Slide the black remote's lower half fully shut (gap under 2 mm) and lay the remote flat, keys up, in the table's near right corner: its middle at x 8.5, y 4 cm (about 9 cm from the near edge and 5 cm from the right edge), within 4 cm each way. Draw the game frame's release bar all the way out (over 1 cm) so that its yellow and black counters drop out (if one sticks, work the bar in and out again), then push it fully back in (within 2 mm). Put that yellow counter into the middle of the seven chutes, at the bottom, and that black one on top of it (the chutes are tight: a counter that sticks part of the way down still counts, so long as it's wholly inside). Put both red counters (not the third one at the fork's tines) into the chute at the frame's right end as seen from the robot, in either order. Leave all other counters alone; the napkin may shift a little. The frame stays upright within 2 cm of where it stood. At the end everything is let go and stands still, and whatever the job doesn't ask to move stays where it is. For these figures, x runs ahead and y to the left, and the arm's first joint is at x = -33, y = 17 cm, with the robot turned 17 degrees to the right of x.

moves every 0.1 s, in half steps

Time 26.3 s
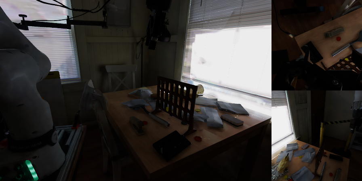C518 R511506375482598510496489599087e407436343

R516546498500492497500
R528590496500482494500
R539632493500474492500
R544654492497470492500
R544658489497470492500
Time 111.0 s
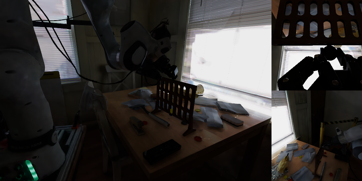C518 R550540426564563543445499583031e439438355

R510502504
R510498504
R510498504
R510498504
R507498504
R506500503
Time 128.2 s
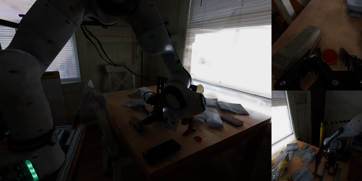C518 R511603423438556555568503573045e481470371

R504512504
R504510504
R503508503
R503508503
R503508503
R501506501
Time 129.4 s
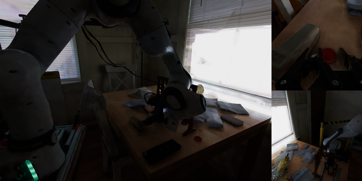C518 R512604423438557554567503574036e481471372

R500502497500500500479
R499502499500500500488
R499502499500500500488
R499502499500500500489
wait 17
R498476496500502497490
R498450493503504494490
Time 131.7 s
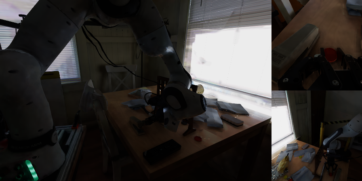C518 R512604423438557555567503574031e481470371

R498424490504506493490
R498398490507506490490
R499376480508502483490
R498364470508498474490
R497374459505490463490
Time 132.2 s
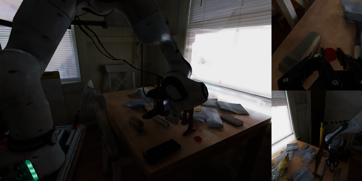C518 R513592420442561555567496574031e474461367

R496386452503484456490
R494400451503480453490
R493410452502476452490
R497416456500474453490
R502416458500474453490
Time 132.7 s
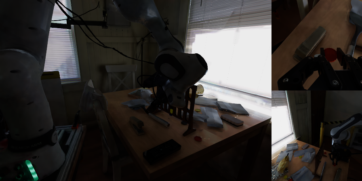C518 R516579410454577545551482584031e460448361

R507416463502474455490
R512418464502472455490
R518418467502472455490
R522420471502472455490
R526422475502472455490
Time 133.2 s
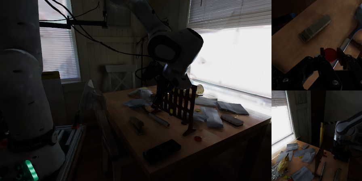C518 R522569403471589535528473592031e447441355

R529424478502470455490
R533426482502470458490
R538428486502470458490
R545430490500468459490
R548432493499468458490
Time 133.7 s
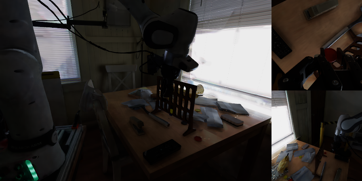C518 R533559399491596528502472596031e439438351

R551434499499468458490
R552436503499468458490
R554438507497468459490
R555438508497468459490
R558438514496468460490
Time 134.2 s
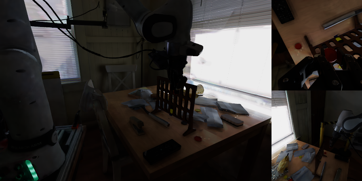C518 R546550399512596523476480595031e436437350

R561436517496466460490
R563434521496466460490
R566432524496466460490
R569432526493468461490
R571434526493468461490
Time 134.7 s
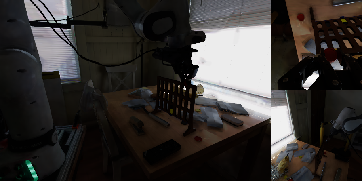C518 R559541402533592523453494588031e436437350

R552452521495478473490
R531470513498486484490
R517484508500492494490
R511486505
R509486505
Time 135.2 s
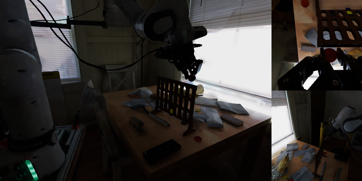C518 R563537404539589524446501584031e437437351

R507486504
R506488503
R503494503
hold
hold
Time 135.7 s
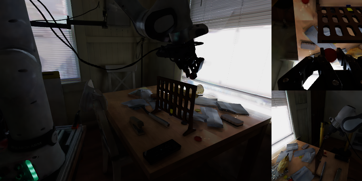C518 R564536404540588525446501584031e437437351

R496502499
R496502499
hold
hold
hold
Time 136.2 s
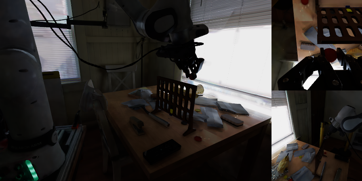C518 R564536404539589525446500584031e437437351

hold
R500506500
R501512501499500501490
R501516501
R503520503497500503490
R504520501
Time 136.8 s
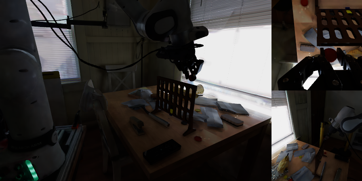C518 R564538404538589525445500584031e438437351

R506520503
R506514503
R506508503
R504504501
R504502501
